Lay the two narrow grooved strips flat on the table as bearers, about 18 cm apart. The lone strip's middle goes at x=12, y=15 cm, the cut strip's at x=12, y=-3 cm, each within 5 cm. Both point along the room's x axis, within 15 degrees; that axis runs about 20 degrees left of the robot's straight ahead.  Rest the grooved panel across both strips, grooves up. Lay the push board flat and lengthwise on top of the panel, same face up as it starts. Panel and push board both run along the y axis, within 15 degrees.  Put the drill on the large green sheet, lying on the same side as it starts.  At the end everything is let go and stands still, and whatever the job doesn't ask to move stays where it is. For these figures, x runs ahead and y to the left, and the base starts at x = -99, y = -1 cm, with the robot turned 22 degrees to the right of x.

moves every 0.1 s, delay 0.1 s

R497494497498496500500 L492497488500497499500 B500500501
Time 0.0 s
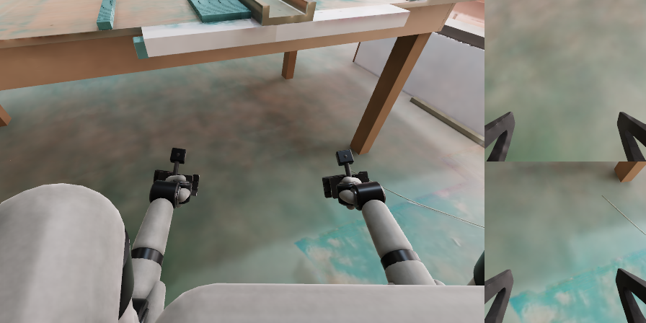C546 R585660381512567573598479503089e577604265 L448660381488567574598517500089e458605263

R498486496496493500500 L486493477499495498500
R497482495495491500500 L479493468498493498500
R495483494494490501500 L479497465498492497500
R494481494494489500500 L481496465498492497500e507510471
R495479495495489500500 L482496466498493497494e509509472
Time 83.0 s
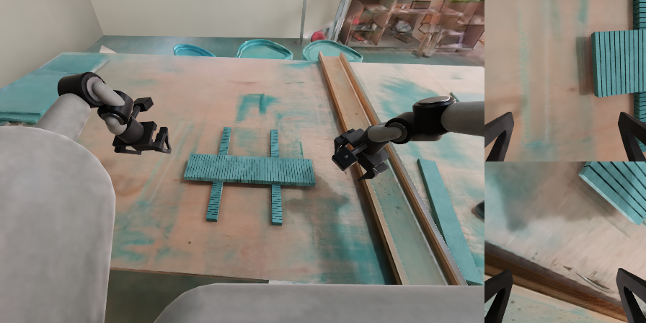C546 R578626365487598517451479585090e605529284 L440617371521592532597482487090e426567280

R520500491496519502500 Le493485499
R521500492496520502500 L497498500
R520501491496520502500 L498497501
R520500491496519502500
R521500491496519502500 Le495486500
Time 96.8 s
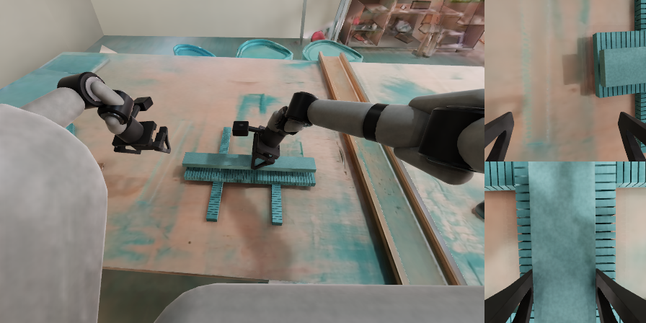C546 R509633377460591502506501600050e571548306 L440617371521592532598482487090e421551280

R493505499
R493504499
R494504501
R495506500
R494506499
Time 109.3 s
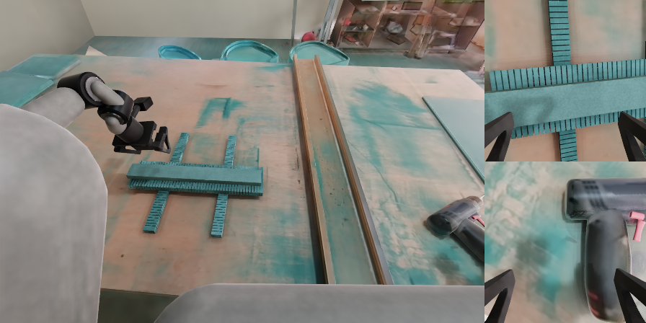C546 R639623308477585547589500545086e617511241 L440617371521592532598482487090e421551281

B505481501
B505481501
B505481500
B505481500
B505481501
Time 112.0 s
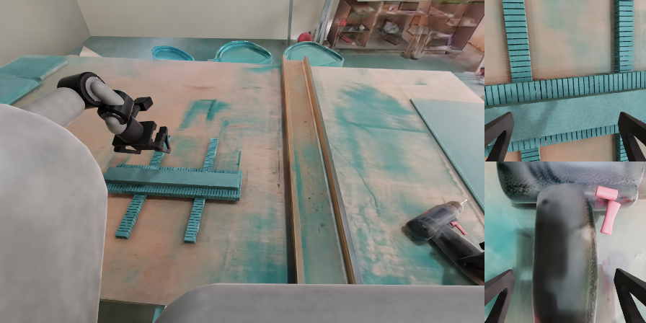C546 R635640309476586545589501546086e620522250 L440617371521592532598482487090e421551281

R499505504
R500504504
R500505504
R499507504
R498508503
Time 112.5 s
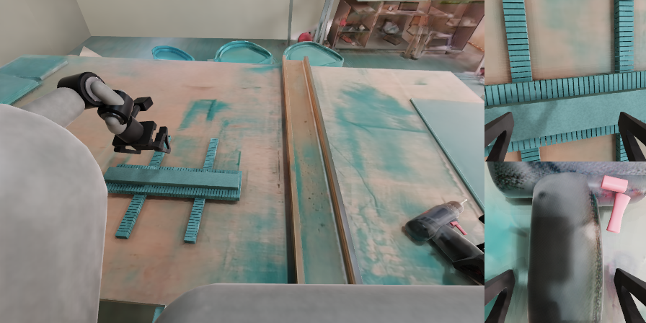C546 R635643310476586545589501546086e620525251 L440617371521592532598482487090e421551281

R499506504
R500502504
R500500504
R500499504
R499499504
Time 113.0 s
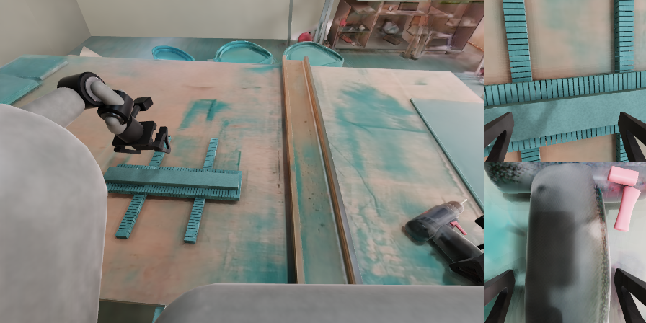C546 R635645309476586545589501546086e621527252 L440617371521592532598482487090e421551281

R500499504
R499499504
R500499503
hold
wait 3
R498499504500500500483
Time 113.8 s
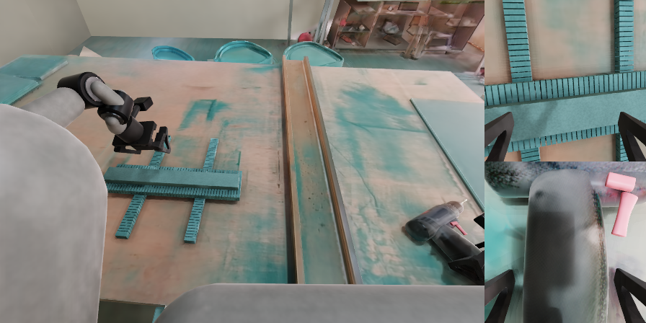C546 R635644311476586546589500546086e621527253 L440617371521592532598482487090e421551281

R496499507500500500483
R496499506500500500460
R499499502500500500460
R500498501500500500460
R500498501500500500460
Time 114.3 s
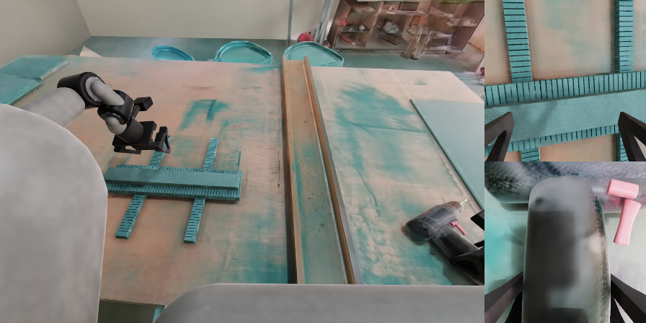C546 R634645312476586546589500546059e621527253 L440617371521592532598482487090e421551281

R499499501500500500460
R499490501
R500482501
R501472501
R504465501
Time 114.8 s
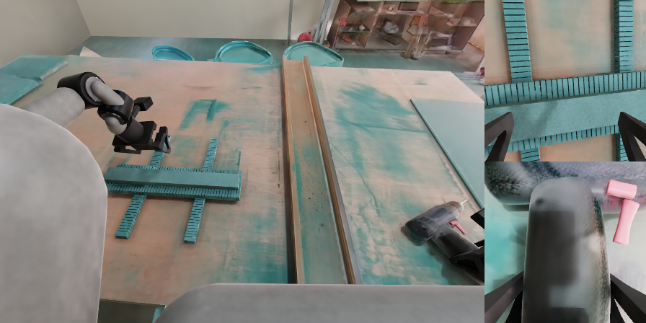C546 R633643311476586544589502545059e620525252 L440617371521592532598482487090e421551281

R507463506503500499490
R508464511504500498490
R506475510504500498490
R504484507503499499490
R503490506
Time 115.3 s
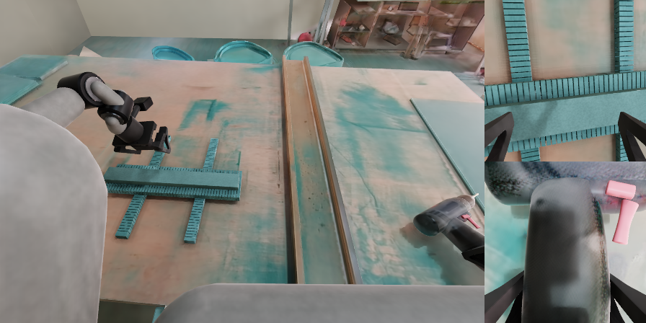C546 R634634310476587544590502544059e619518247 L440617371521592532598482487090e421551281

R503490506
R504490507503500498490
R504489507503500498490
R504490506503500499490
R503493504
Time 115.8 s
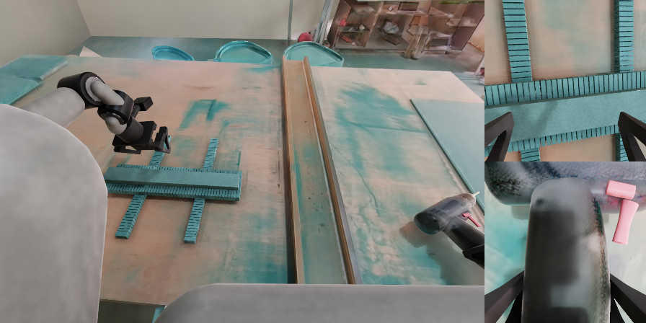C546 R634633311476586544589502545059e619518247 L440617371521592532598482487090e421551281

R501497503
R500498502
R499498502
R499498502
R500498502
R500498502
R500498501
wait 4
R513499500500504500490
R526500500500508500490
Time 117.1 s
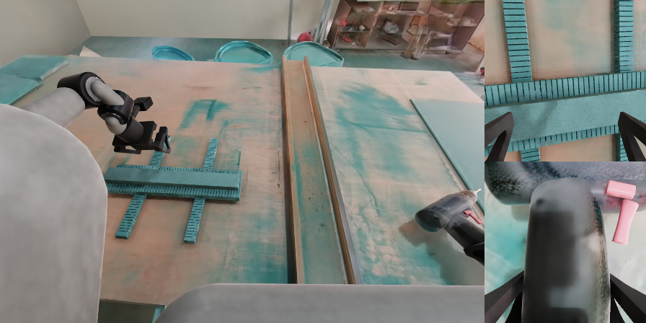C546 R635632312476586546589502545059e619518247 L440617371521592532598482487090e421551281

R537501500501511500490
R539503497500512500490
R528504497499509501490
R526505499499509501490
R531504500500511501490
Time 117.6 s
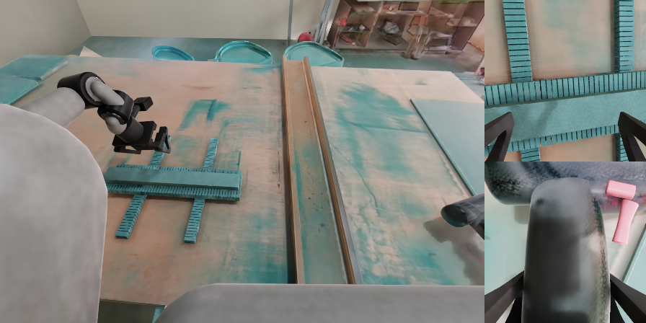C546 R651631313484585550595501530059e620521249 L440617371521592532598482487090e421551281

R531504498500510500490
R532503495499510500490
R533505496499511501490
R529504498500510501490
R532503497500511501490
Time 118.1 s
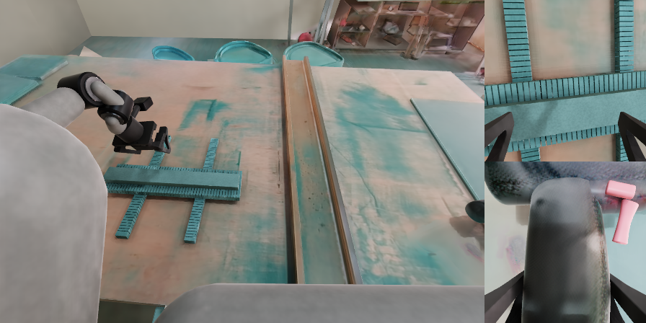C546 R668632313493584553599499513059e621526253 L440617371521592532598482487090e421551281

R534504496499512501490
R532504496499511500490
R532503496499510500490
R534503497500511501490
R531503496500511501490
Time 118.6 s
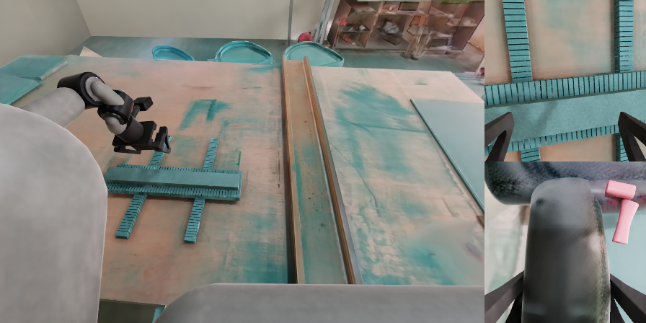C546 R683633314502584554600500497059e621533257 L440617371521592532598482487090e421551281

R529504494500511501490
R526506494499510501490
R521506496499509500490
R514509495499505500490
R510512494
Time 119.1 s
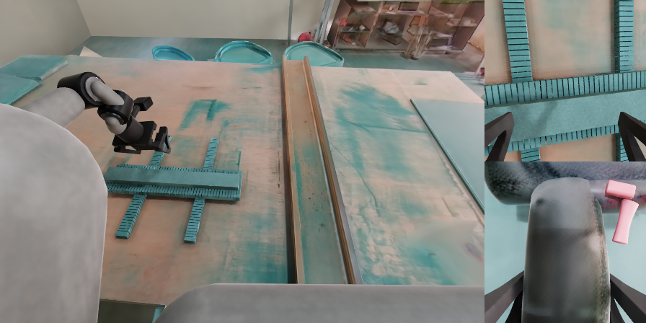C546 R695634315509584554599500484059e621542262 L440617371521592532598482487090e421551281

R506514493
R503514493
R502511494e501509499
R503506494e502504497
R505505490
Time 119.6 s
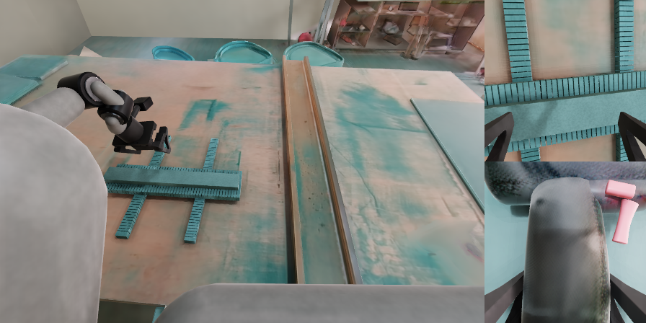C546 R694640316507583555599502484059e620549265 L440617371521592532598482487090e421551281

R507505489498502499490
R506505492
R502507494
R501505494499501500530
R501504493498501500530
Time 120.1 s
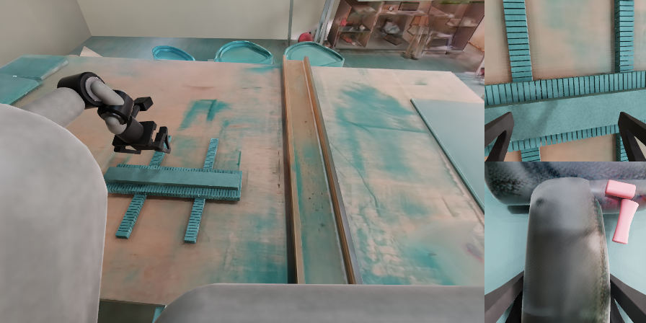C546 R696641315509583555599500484061e620551265 L440617371521592532598482487090e421551281

R501505492498501501527
R497511488496502502507
R494516486495501502500
R493518485495501502500
R495512491497501502500
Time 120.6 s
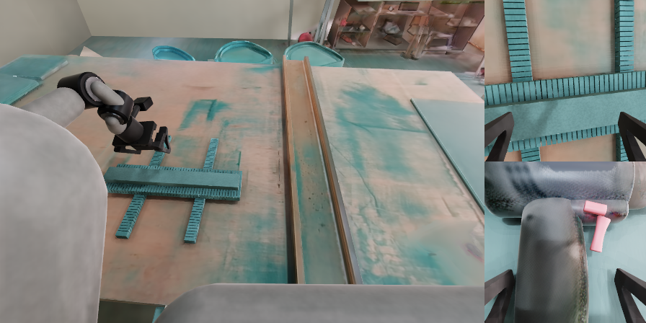C546 R699638315512582556598498482087e620550266 L440617371521592532598482487090e421551281

R496508494497500502500
R498504497
R497503500
hold
R501499498
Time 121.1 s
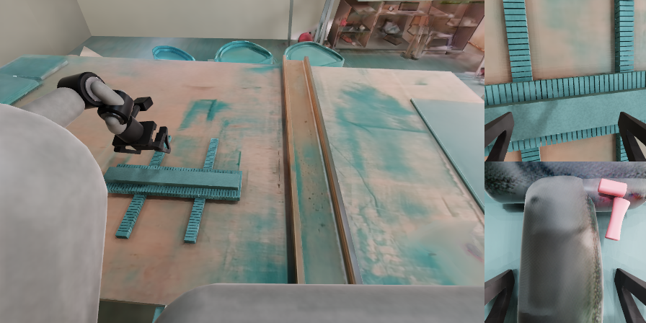C546 R697641314510583554598500482087e620551265 L440617371521592532598482487090e421551281

R501498499
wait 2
R500490500
R500481500
R502463498
R504450499
R505447489502502498500
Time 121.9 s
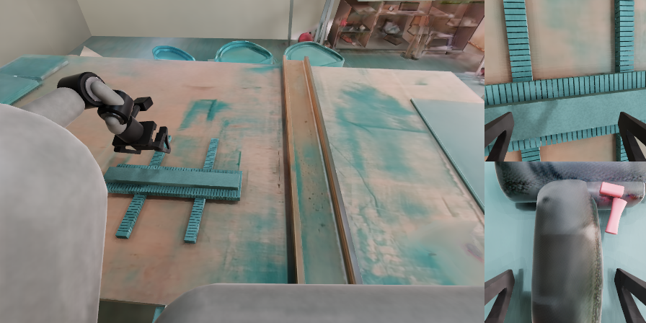C546 R695632313508584553599501483087e621541261 L440617371521592532598482487090e421551281

R504450483502502498500
R502462483
R502470489
R501483497
R501493500
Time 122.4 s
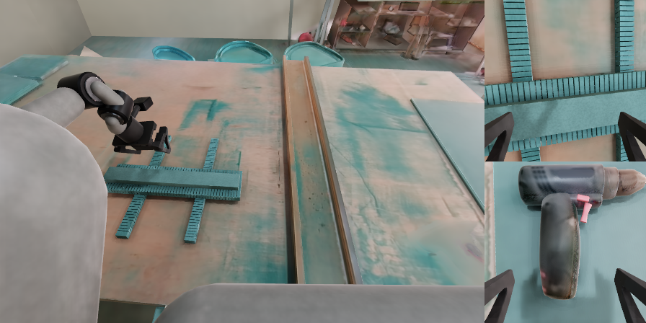C546 R697616306511584553598499481087e621526254 L440617371521592532598482487090e421551281

R500498501
hold
hold
hold
hold
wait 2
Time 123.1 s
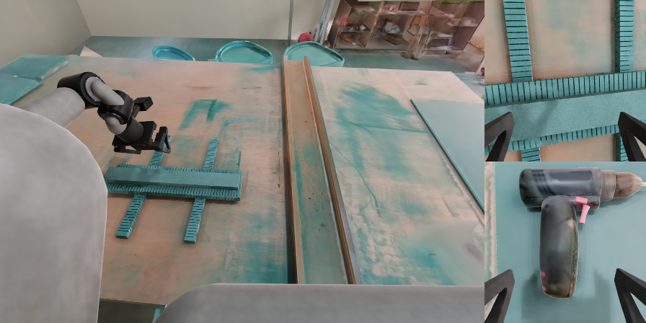C546 R697615306511584554598500481087e621525253 L440617371521592532598482487090e421551281

hold
hold
hold
hold
hold
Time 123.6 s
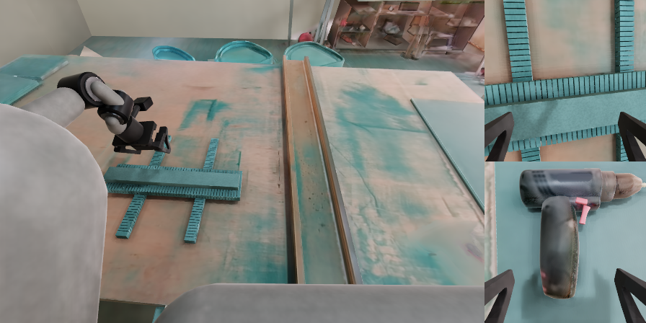C546 R697615306511583554598500481087e621525253 L440617371521592532598482487090e421551281

hold
hold
hold
hold
hold
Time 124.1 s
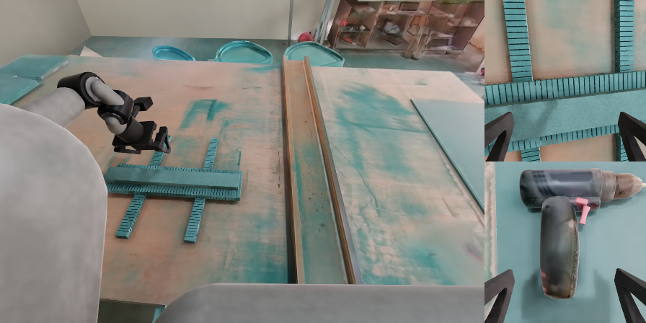C546 R697615306511583554598500481087e621525253 L440617371521592532598482487090e421551281

done
